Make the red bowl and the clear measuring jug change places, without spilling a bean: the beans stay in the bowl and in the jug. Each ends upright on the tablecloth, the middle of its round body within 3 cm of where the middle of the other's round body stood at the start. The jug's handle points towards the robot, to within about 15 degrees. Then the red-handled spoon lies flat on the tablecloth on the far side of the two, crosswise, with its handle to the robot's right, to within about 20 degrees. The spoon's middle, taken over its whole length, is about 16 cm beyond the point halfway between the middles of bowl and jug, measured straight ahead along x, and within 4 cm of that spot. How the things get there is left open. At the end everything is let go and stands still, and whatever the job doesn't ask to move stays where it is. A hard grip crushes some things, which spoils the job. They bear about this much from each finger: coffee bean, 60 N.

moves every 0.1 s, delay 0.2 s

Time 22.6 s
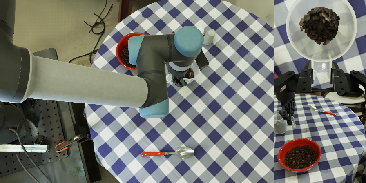C575 R533713320499600500537500407021

R502498500
hold
hold
hold
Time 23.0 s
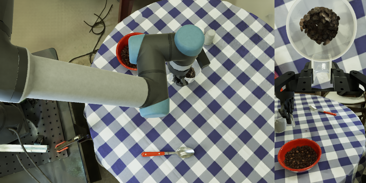C575 R533711320500600500537500407021

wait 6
R492500496
R485499491
R467498479500499500490
R452496468
R434496455500497500490
R420496446500497500490
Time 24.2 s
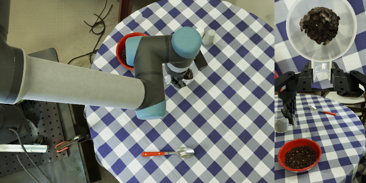C575 R529712317500600500538500407021

R412502441500497500490
R408508439500497500490
R415514445500497500490
R424518451
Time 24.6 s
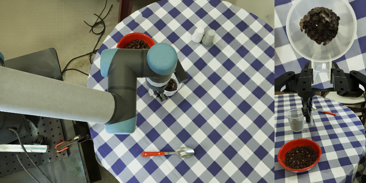C575 R510712304500600500540500408021

R444519464
R461518476
R477514486
R487511492
